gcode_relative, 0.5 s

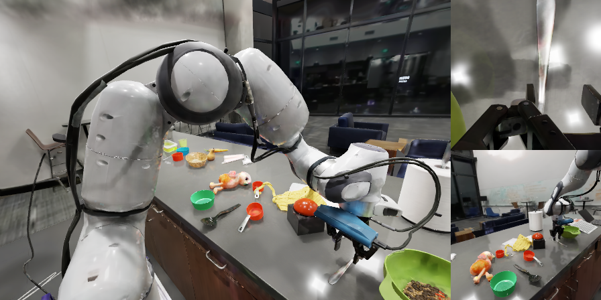R 512 -282 38, -1 1 -100, 25 97 1, 51. Camera -14 -341 543, 65 69 -33, 71 -70 -8

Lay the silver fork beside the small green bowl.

G91 G1 X0.3 Y-0.5 Z-11.9 A0.0 B0.0 C0.0 S51.4
